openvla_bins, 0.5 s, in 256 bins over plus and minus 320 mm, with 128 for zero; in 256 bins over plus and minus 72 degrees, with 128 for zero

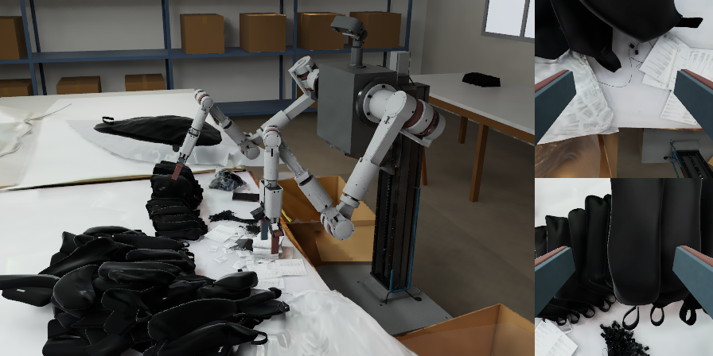R -358 -10 2083, -42 86 29, -3 -34 94, 78. L 5 196 1524, -2 94 35, -33 -33 88, 78. Camera 884, 0 -94 -34

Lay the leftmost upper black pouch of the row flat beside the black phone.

126 136 131 128 128 128 255 128 128 128 128 128 128 255
